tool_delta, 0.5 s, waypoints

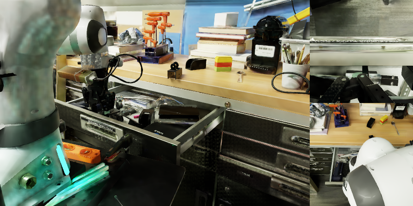R -187 330 752, 0 100 -1, -80 1 59, 52. Camera 584, 0 35 94, 100 0 0

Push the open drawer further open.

R510499497499499500499
